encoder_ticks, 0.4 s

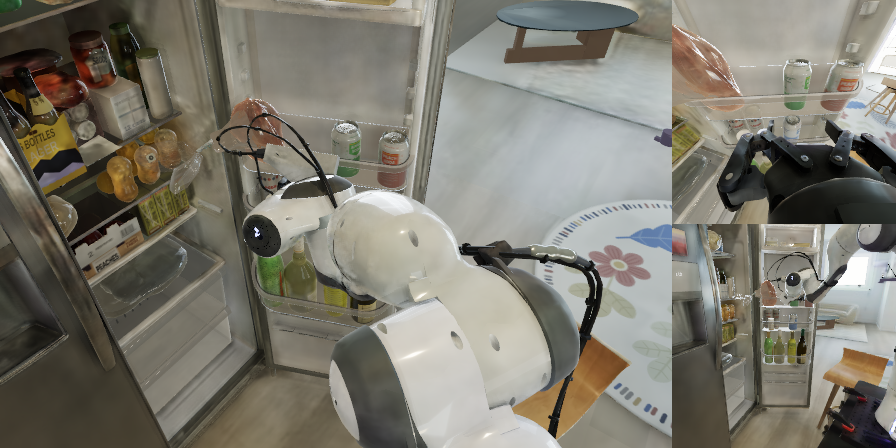R joints 11 15 -33 -110 -92 149 -66, 683 -322 1132, 50 -78 -37, -85 -53 -1, 88. Camera 25 220 1781, 56 -49 -67, -65 -76 0
2173,2214,1677,801,1003,3748,1295,88

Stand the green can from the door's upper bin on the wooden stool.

2143,2229,1684,921,1193,3723,1081,88
